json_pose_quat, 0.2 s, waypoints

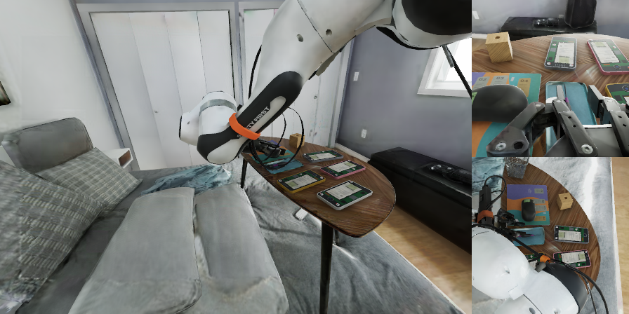R 554 154 72, 5 -92 -38, -100 -5 -2, 35. Camera 38 468 327, 87 -26 -42, -31 -95 -5
{"arm": {"position": [0.554, 0.154, 0.072], "rotation": [0.378, 0.597, -0.577, 0.410], "gripper": 0.035}}

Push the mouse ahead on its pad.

{"arm": {"position": [0.553, 0.156, 0.078], "rotation": [0.389, 0.601, -0.570, 0.403], "gripper": 0.034}}
